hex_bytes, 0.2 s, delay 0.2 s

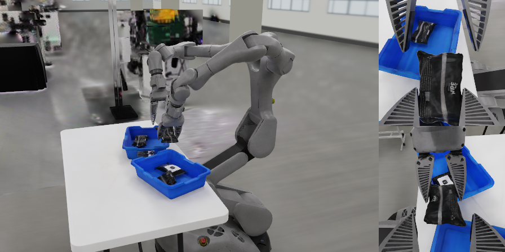R -126 605 1728, 17 83 -53, -96 2 -28, 103. L -105 661 1658, -20 85 48, 95 5 30, 81. Base. Camera 808, 0 34 94, 100 0 0

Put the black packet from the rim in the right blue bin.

81B7FE7F57FF80A7FB2047F97FF7FF8047FA8085C9800800800
